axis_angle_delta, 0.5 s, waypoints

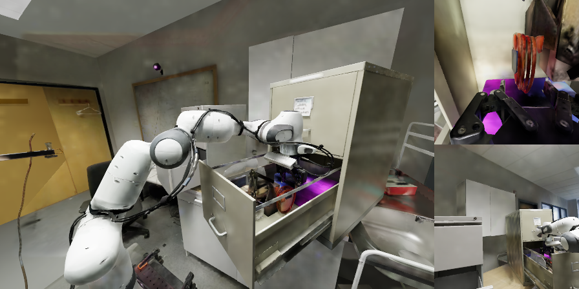R 592 -452 282, 12 -5 -99, 52 86 1, 65. Camera -86 -495 639, 81 54 -24, 54 -84 -5

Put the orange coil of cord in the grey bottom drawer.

position: -1.0 0.6 -3.3; rotation: -0.67 0.04 -0.74 1.5; gripper: 6.5
